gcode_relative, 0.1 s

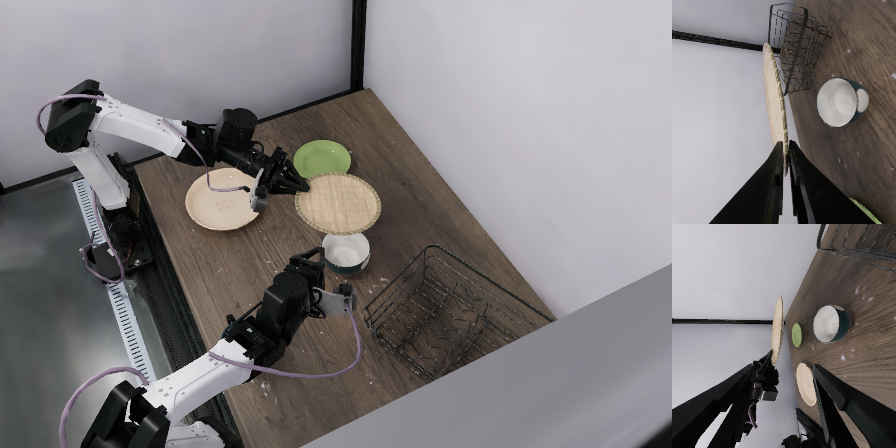R 312 -112 239, 71 65 -27, -13 -25 -96, 57. L 372 93 216, 64 -69 -34, -30 18 -94, 5. Camera 38 -725 1232, 28 55 -79, 89 -45 0

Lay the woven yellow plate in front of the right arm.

T1 G91 G1 X5.1 Y3.9 Z-1.9 A-0.1 B0.0 C-0.2 S55.9
T2 G91 G1 X-0.5 Y-0.7 Z-0.4 A-0.1 B0.1 C0.1 S0.0
